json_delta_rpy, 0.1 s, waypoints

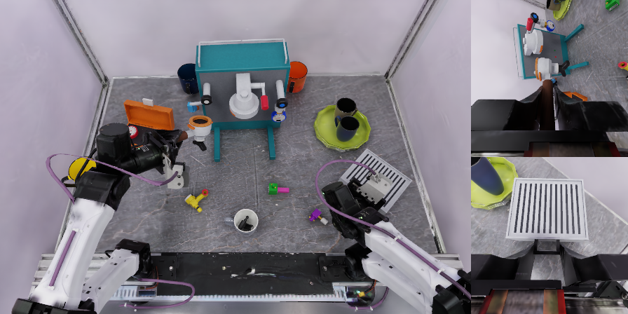R 195 -339 52, 65 -58 -49, -68 -73 -3, 52. L 270 174 285, 56 -74 -37, -45 10 -89, 22. Camera -162 11 952, 49 3 -87, 1 -100 -2

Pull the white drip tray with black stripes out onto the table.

{"right": {"position": {"x": -6.4, "y": -4.0, "z": -8.3}, "rotation": {"roll": -0.5, "pitch": 1.5, "yaw": -0.2}, "grip": 0.13}, "left": {"position": {"x": -0.3, "y": 0.1, "z": 0.3}, "rotation": {"roll": -0.4, "pitch": 0.2, "yaw": -0.5}, "grip": 0.00}}
